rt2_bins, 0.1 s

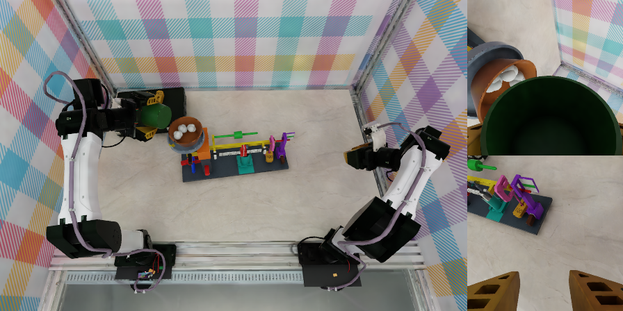R 256 -355 241, 54 54 -64, 51 -82 -25, 36. L 332 236 342, 56 -61 -56, 59 -19 79, 75. Camera -163 1 960, 50 1 -87, -1 -100 -1

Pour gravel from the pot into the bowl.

0 128 128 128 128 128 128 157 129 137 121 139 122 126 159
